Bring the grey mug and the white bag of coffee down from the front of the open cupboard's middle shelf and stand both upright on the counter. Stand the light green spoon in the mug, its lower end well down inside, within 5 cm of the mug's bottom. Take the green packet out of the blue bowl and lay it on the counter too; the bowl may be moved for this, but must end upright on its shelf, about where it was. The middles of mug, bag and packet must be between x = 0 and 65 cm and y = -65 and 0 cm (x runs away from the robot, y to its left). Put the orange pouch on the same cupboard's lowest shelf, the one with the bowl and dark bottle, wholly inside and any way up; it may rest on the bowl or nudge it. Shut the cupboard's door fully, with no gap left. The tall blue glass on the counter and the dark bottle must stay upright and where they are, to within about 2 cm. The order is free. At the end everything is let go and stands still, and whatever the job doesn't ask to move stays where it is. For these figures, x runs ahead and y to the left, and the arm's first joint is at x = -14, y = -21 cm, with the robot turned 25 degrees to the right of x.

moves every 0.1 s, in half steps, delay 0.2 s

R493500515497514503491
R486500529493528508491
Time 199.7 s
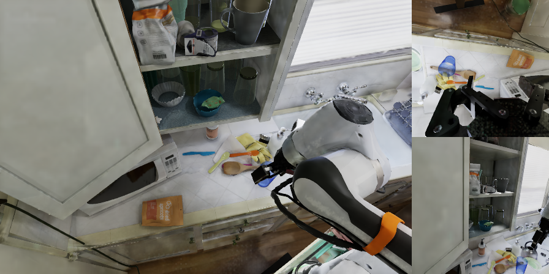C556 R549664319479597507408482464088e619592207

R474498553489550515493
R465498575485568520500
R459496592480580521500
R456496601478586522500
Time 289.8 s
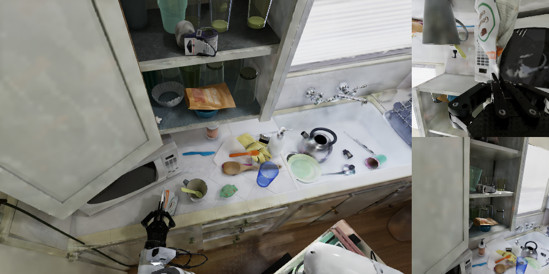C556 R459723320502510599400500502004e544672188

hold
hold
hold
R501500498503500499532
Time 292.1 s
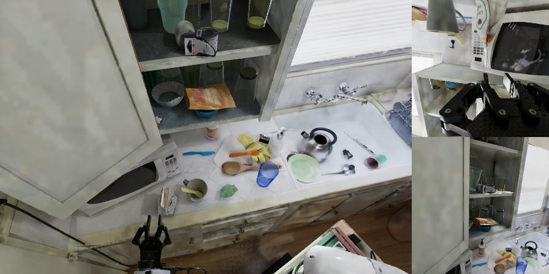C556 R454716304499503600400507498036e549669183

R405422462502494431500e447404533
R399422462502494429500e445406539
R396420464503494427500
R396418465503494427500
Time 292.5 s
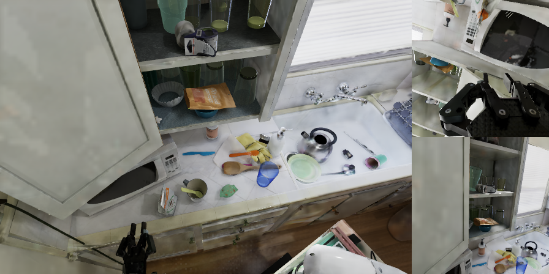C556 R442705296494497600406535495036e547661184

R392414471503492427500
R390410476503492427500
R389408484503492427500
R387404492503492427500
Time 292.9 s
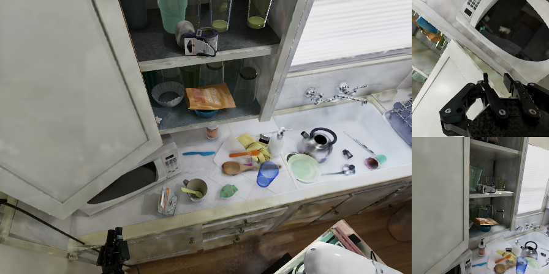C556 R427693288487493599424565494036e541653188

R384400500502490429500
R380396505500490429500
R378394506500488430500
R375394507500486430500
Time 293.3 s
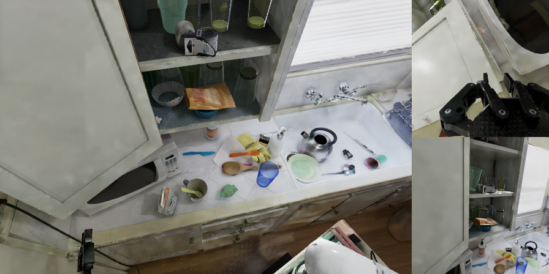C556 R411680284479492597451587496036e535647194

R380404511499486434500
R388412514497486440500
R402430535494488454500
R414442556495490465500
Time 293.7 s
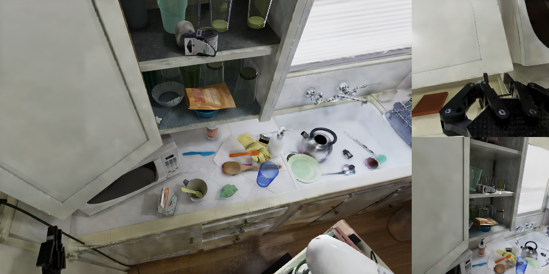C556 R395666283473496596482598499036e529641203

R427460581495492477500e452496589
R436472599494494485500e453506590
R442480605494496492500
R445486604494496494500
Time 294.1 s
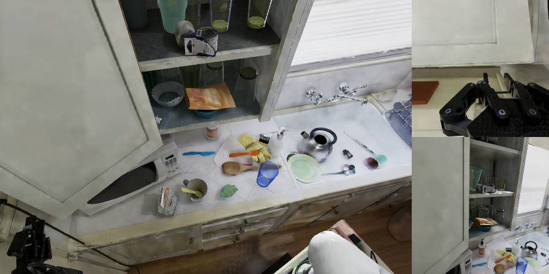C556 R386660288470500595498600499036e523639212

R455490573495496496500
R465490543494494498500
R473486517496494499500
R480484504494494498500
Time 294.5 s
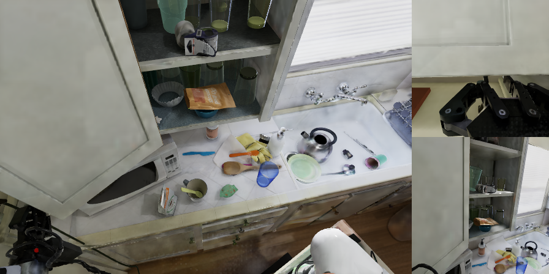C556 R381660303470501595500600499036e518641223

R484482503494496498500
R486482510494496498500
R489482513
R493484515
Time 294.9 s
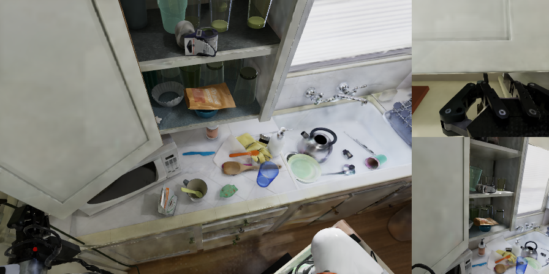C556 R379660303469502595501600498036e517642225

R498488512
R501492504
hold
R504502495
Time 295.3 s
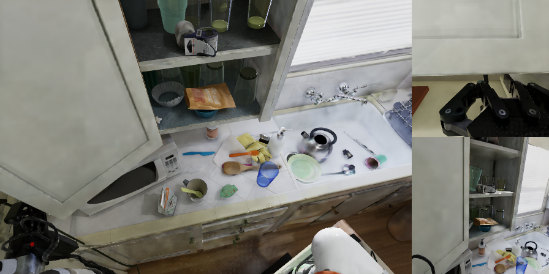C556 R377658305468503595501600497036e516642226

R504506495
R503506497
R503506497
R504504499
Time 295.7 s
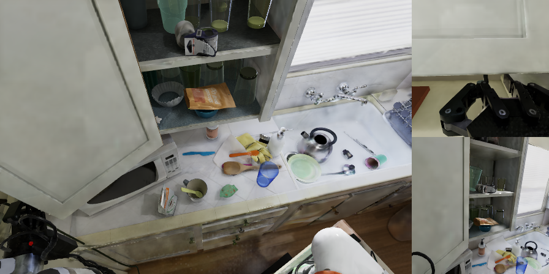C556 R377657305467503594501600497036e517641227

R504502499
R506502502
R506502502
R504500501
hold
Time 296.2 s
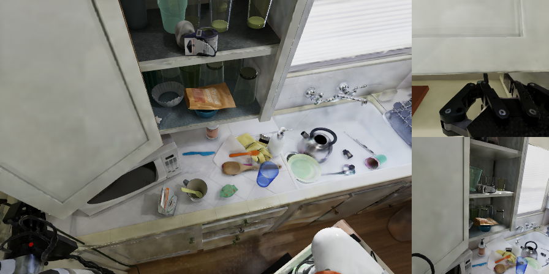C556 R377658304467504594501600497036e517641226

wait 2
R523498495500502500500
R544500489500504500500
R564500471500508500500
R578500454501512503500
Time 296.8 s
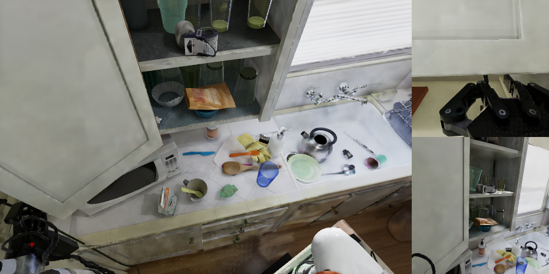C556 R379658304468504595502600496036e517640225

R603502437503520503500
R625504428503526503500
R655506427505534504500
R674508431503536505500e585476391
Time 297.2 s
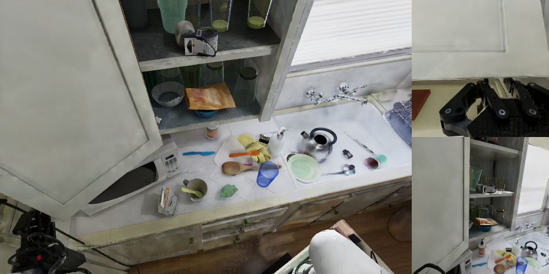C556 R388660297474505596503600495036e523636214

R690506441503538505500e594474394
R697504451503536505500
R702500463503536505500
R703498472502534507500
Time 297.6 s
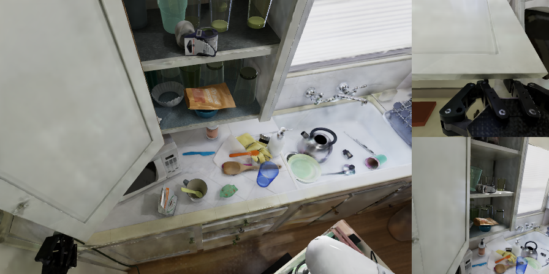C556 R411662284490504599503600496036e534633200

R704492488500534506500
R706488496499532508500
R705486511499532508500e606458455
R704486525499534508500e602460464
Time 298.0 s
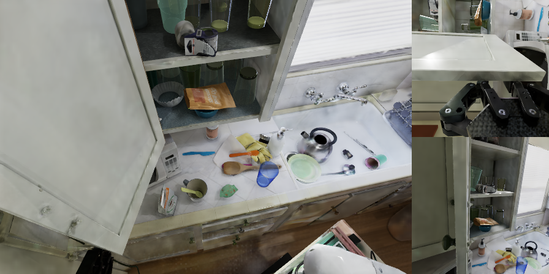C556 R440663278507503600503600497036e549628188

R701484548501532509500
R694484562501526509500
R686484587501518509500
R681484602501512509500
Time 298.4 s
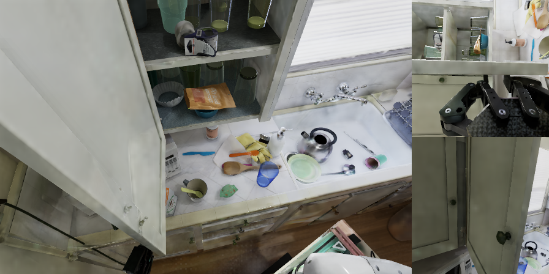C556 R470662280523503597503600496036e564622183

R665486626501502509500e595460498
R651486641501496509500e585468499
R633484658503490509500
R621482669503490509500
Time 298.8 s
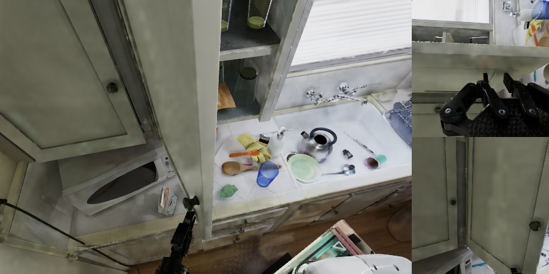C556 R496661294531504595503600495036e576616181

R601480679504488508500
R585476684506486508500
R563470691508484509500
R550462698510484509500
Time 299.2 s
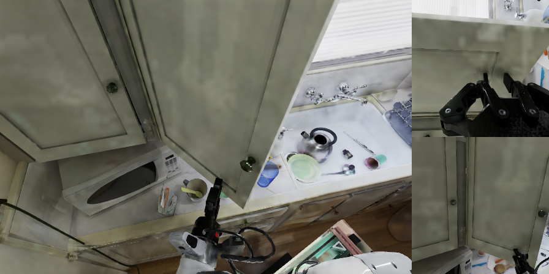C556 R515662319526506596503600493036e579614183

R538454692512486508500
R530450685515486507500
R514446663516486503500
R500444641517486499500
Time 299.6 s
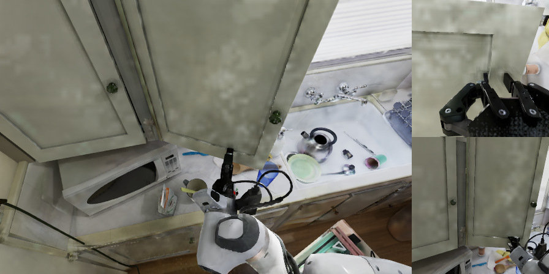C556 R523664343519510598501599490036e564617185

R488444614520488498500
R479448594521488494500
R474456578520488492500e414714602
R470462570519488494500
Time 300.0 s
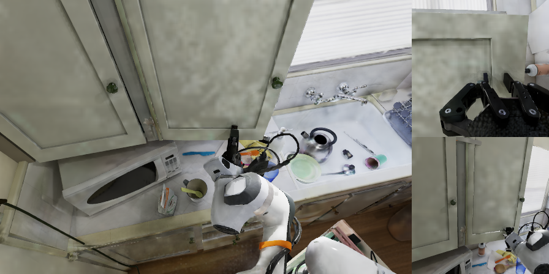C556 R528663365514513598496599488036e533638198

R471468549516490495500
R475474530513492494500
R475476513511494493500
R475478504508494494500
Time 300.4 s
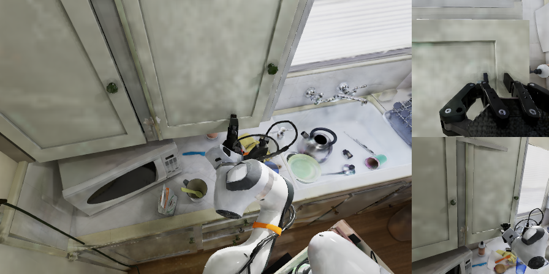C556 R527660377511508599497600492036e522659211

R475480504508494496500
R478480503508494496500
R482482504508496496500
R489486503506498496500
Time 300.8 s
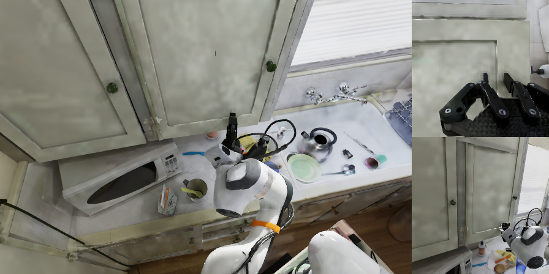C556 R527659377510507599498600494036e521662213

R495490503
R499492504
R503492503
R503494503
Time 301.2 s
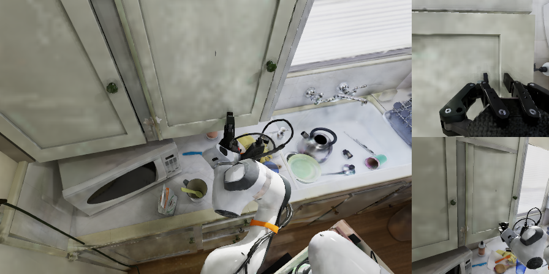C556 R524658377508505600499600495036e521664213

R501494509
R498494514
R495494515
R494494517e494490513
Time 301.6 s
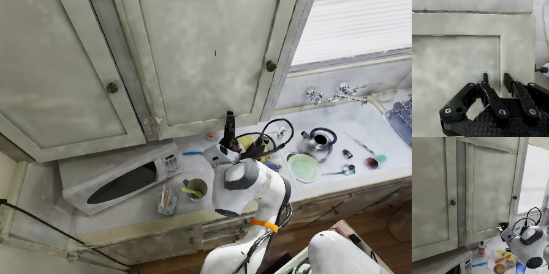C556 R524658378509504600499600496036e521664213

R494496519e494486511
R496500518
R501508517
R500500500500500500500
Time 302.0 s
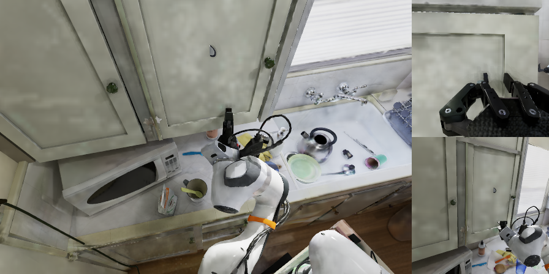C556 R523656380508503600501600497036e520665216

hold
hold
hold
R505500485
